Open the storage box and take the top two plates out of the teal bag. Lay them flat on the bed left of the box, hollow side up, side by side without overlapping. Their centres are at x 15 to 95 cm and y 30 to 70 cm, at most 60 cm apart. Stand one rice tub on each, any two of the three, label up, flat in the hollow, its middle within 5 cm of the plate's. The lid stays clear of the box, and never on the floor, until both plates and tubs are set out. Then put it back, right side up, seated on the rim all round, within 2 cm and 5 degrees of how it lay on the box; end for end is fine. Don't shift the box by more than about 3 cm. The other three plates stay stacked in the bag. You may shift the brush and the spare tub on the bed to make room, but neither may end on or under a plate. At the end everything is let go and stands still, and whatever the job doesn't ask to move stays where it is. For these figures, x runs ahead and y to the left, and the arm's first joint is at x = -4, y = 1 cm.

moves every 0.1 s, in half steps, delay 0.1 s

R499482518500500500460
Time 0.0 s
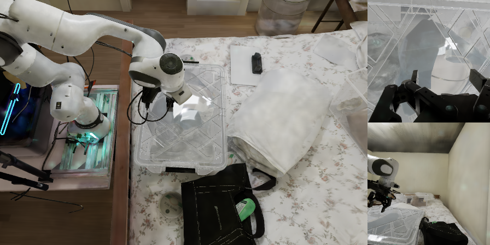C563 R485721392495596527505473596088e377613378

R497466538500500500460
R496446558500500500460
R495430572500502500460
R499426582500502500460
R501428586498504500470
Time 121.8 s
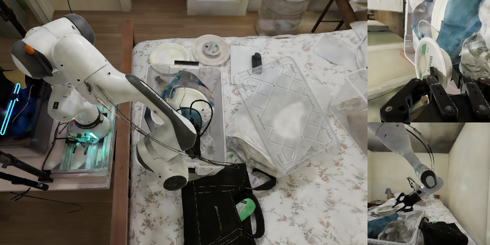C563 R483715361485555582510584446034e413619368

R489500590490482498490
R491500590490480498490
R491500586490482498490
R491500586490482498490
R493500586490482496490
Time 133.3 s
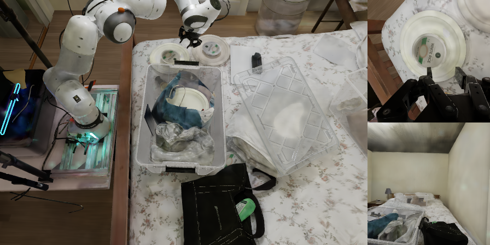C563 R498751501459589518581545462045e433645426

R504504500
R504502500
R504502500
R504502500
R504502500
R504502502
R502502502
R502502502
R502502502
R502504502500496500500e504506502
R504506496500490498500e504506502
R506510488498480494500e506508502
R511514478496466490500e508510500
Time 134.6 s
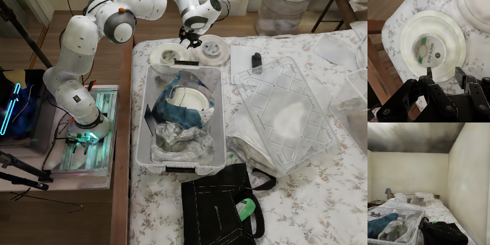C563 R498752501459589518581545463045e434646426

R515520467495454486500e512512500
R522522457493442484500e514516501
R528524447491432484500e518518501
R536522441491422484500e520522499
R546520436489414484500e522524499
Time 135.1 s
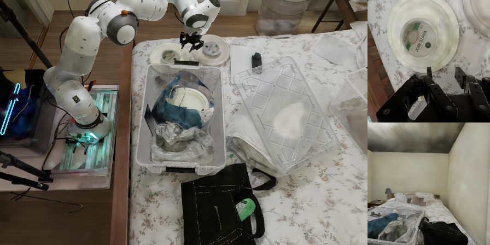C563 R502756494464593504593536489045e435648426

R558518432487406484500e524526499
R569512430483400485500e524528499
R579506431480396487500e526532499
R588498433476394491500e526532499
R600490434474392493500e528534497
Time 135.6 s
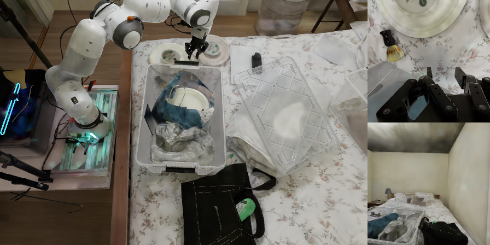C563 R511759483478596480589528536045e439651426

R610482436470392495500e528536497
R618472440466392497500e528536495
R622462444462396501500e526536495
R624452450458398502500e526536495
R626444454454404504500e524536495
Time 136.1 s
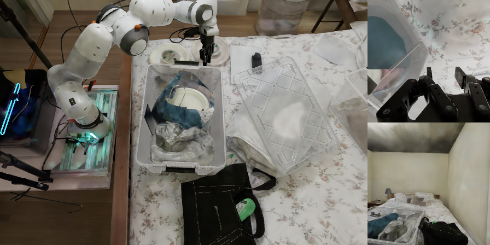C563 R533756469507589454544538581045e444656424

R626436458452410504500e524536495
R623430464450416504500e522534495
R619424468448422506500e522534495
R613420472446430506500e520532495
R605418476448438506500e518532497
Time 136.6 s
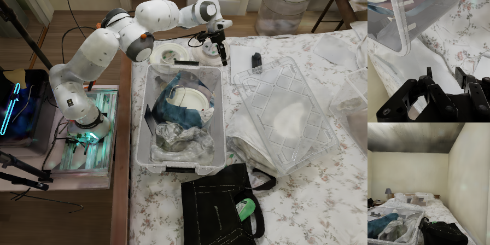C563 R556745460535573441497563577045e448661422

R595420481448446506500e516530497
R585422483452452504500e514528497
R574426489456460504500e512524498
R562432492460466503500e510522498
R550440496466474503500e508520500
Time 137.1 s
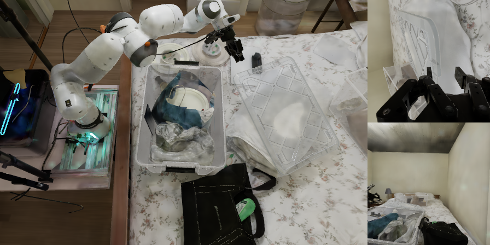C563 R572732454552556436474582551045e451665421

R538450501472480501500e506516502
R526464505480484501500e504514504
R516474509486490499500e502510504
R510480512490492500500
R506482512492494498500
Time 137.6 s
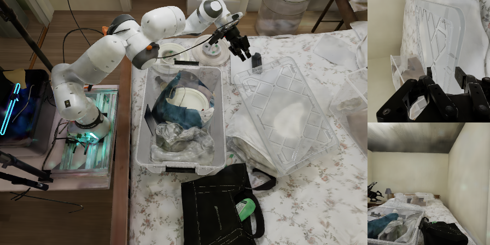C563 R578726452557549434469587538045e452667420

R505484514494494498500
R504484512494494498500
R504484512494496498500
R504488510
R502492508
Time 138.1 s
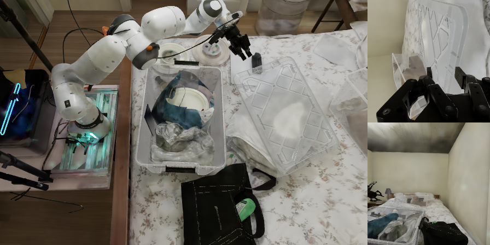C563 R578725453558548434468588536045e452667420

R502496506
R500498504
hold
hold
hold
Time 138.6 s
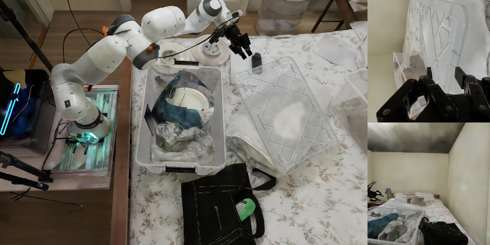C563 R579724454559547434468588535045e452668421

hold
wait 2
R508528490
R517556481
R523570477
R531578475
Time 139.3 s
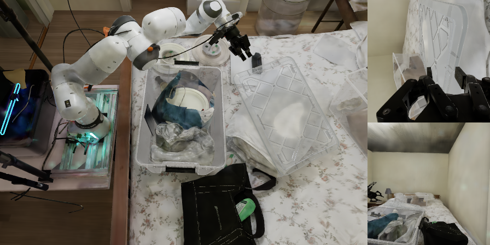C563 R579727452558546433468589533045e453669421

R535576477506498496500
R531554485508498496500
R533542483508498496500
R535532483508498494500
R530524487508498494500
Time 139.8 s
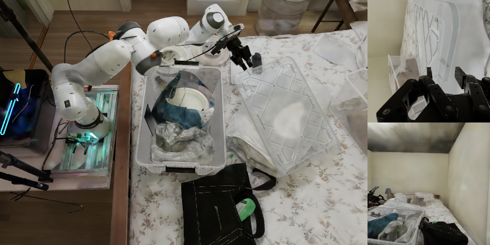C563 R582738448557546432467589532045e455676420

R531522485508498496500
R528520487508498496500
R528518489508498496500
R526518489506496496500
R524518491506496496500
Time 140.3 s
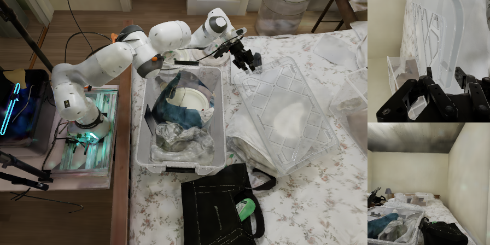C563 R586741444557546432468589533045e456679419

R524518491506496498500
R524516491506496498500
R522514495506496498500
R520512499506496498500
R516510501504496498500
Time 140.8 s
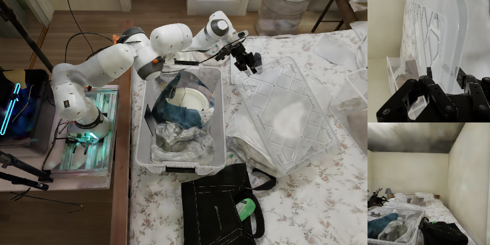C563 R588743442557546432469589534045e457681419

R514508503504496498500
R512506504504494498500
R512504504504494498500
R512504504504496500500
R508504502
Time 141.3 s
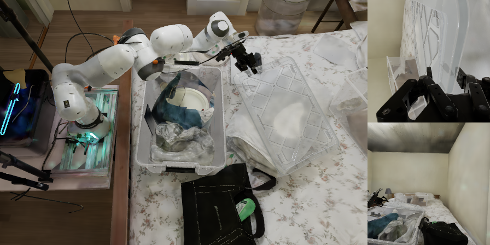C563 R589744442557546432469589534045e457682419

R506504500
R504504500
hold
hold
hold
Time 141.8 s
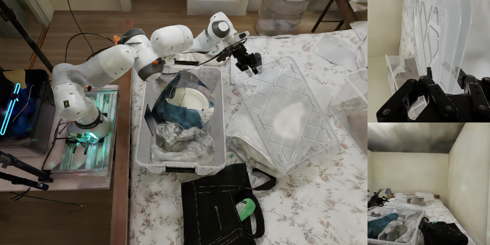C563 R590744442558547434469588535045e457682418

hold
hold
hold
R496500502502500500460
R496500502502500500460
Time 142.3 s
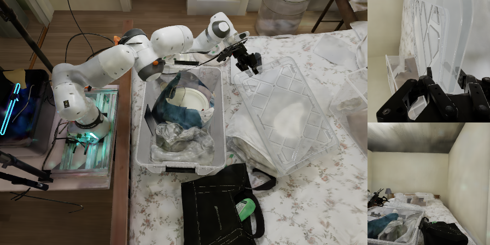C563 R590744442558547434469588535043e457683418

R496500502502500500460
R496500502500500500469
R496500500500500500478
R496500500500500500485
R496500502500500500485
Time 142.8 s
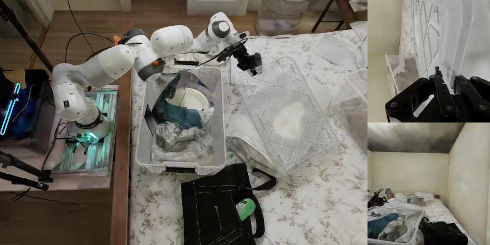C563 R590744442559547434468588535015e457682418

R496500502500500500486
R496502502
R496502502
R496502502
R496502500
R496488500496500496490
R496474500492500492490
R496452500485500485490
R498432500479500479490
R496416502473500475490
R496408502473502475490
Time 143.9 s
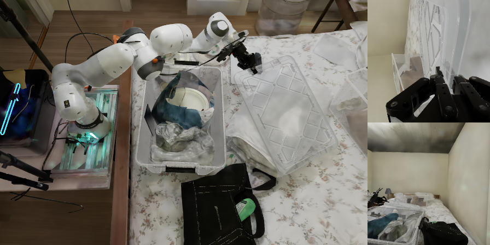C563 R590740442561540432472592529012e457681419

R492394506475502475489
R488382508477502475491
R486370511481502477492
R484358511479502475493
R482344507477504475493
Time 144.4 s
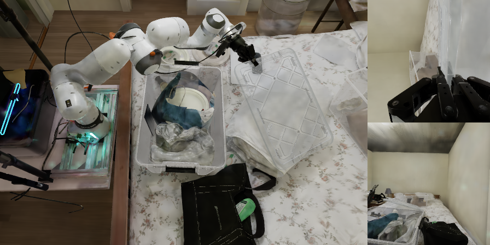C563 R589727444565527429480596519008e454677422

R482338503475504473493
R472342501475504475493
R464348499473506475493
R444364494475508479493
R428378491475510479493
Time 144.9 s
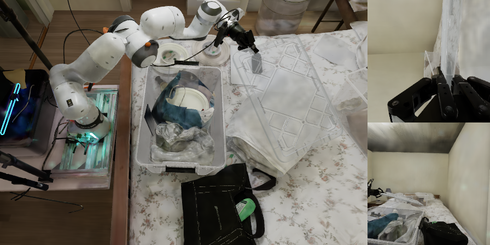C563 R585710447565518426488598513008e451670424

R420390491477510481493
R410408487479512481493
R404424485483512483493
R401436482485514483493
R397446480487514486493
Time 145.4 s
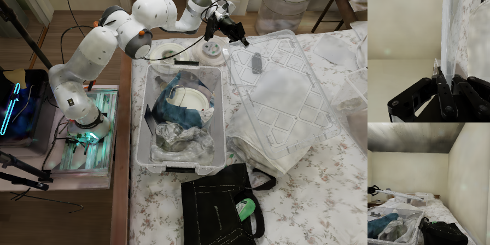C563 R570699448561509421492600505008e445658425

R395448480488514488493
R395450482488514488493
R395452482490514488493
R395454484490514488493
R396456486490514488493
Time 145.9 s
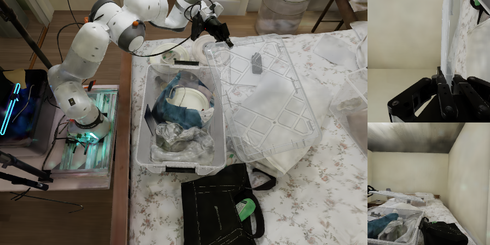C563 R551699446553506416493600502008e439650425

R396458486490514488493
R396460488490514488493
R400460488490512488493
R400464488490512488493
R400466488490514490493
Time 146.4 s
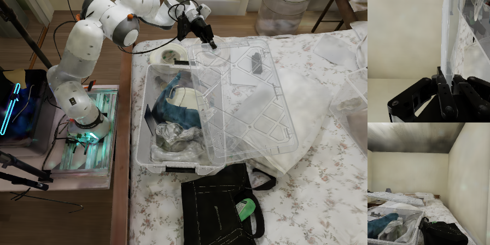C563 R533701444546504411494600501008e434645425

R402466490490514490493
R402470490490514490493
R402472492492512488493
R404474493492512488493
R404474493492512490493
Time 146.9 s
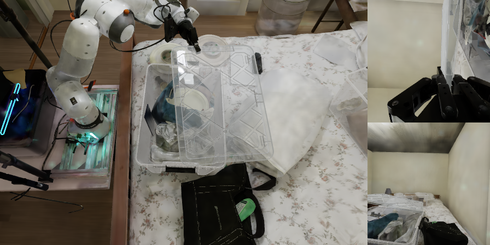C563 R515704442538502408494600500008e431642425

R404476493490514490493
R406476493490514490493
R412476495490512490493
R424474497492510490493
R436470498492510490493
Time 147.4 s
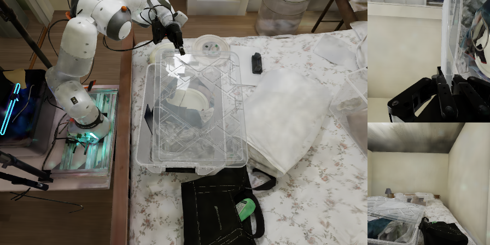C563 R497708440531501405494600499008e428641426

R458464498492506490493
R466464499492506490493
R470464499492506490493
R468464501492506492493
R470464503492506492493
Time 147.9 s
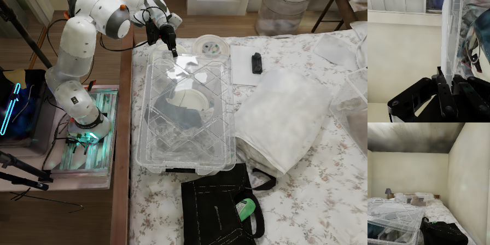C563 R489710440527500404494600499008e427640427

R474462503492504492493
R476462503492504490493
R476462503492504490493
R476462503492504492493
R482462505492504492493
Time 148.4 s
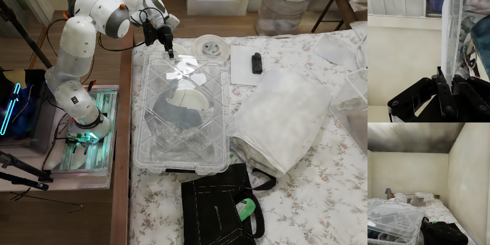C563 R485711439525500403494600498008e426640427

R488460506492502492493
R492458506492502492493
R494458504494502492493
R494458504494502492493
R496458504494502492493
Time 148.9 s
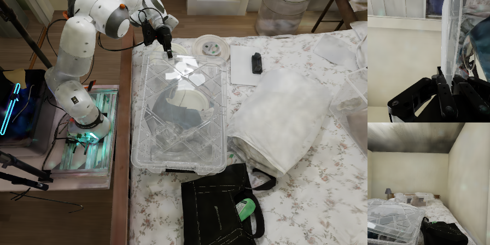C563 R484711439525500403494600498008e426640427

R496464506494502492493
R500474506496500494493
R504488506
R508498506
R508502504
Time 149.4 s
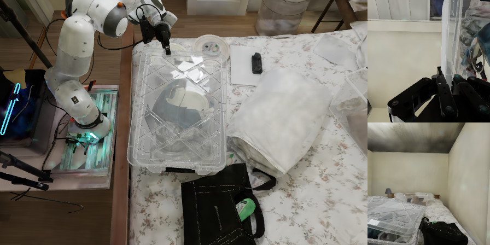C563 R482705439524497403498600496008e425639427

R508504504
R506504502
R504506502
R504506502
R502506502
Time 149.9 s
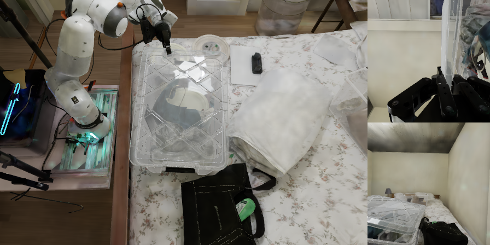C563 R483705440525497403499600496008e425639427

R502504502
hold
hold
hold
hold
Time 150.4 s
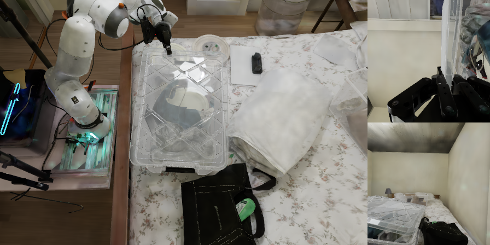C563 R483706440524496403498600496008e425640428

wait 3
R498518498
R498538496502500500493
R496556494502498498493
R496570494
R498568500506498496493
R498562504508498496493
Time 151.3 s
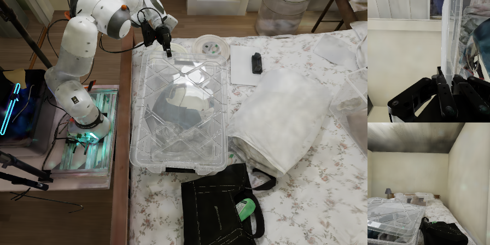C563 R483710440525495403498600494008e427642429

R499544514508498496493
R501530522508496496493
R501528524514498499517
R499534524520498499517
R499540524522498501516
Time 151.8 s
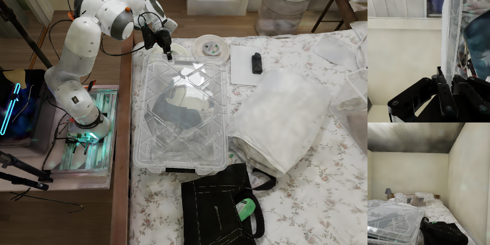C563 R483716441526496404498600495008e428645431

R497548528524500501507
R493554532522500503500
R489556538520500503500
R486558542518502503500
R484556543516502501500
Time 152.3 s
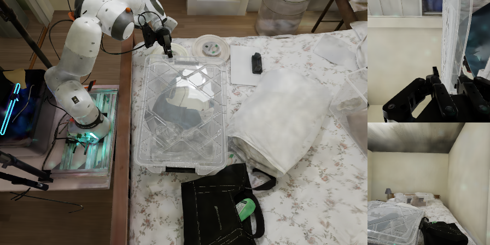C563 R484719445527500404498600500025e428646432

R484554543514502501500
R482548541514504501500
R482542543512504500500
R482536543512504500500
R482532549512504500500
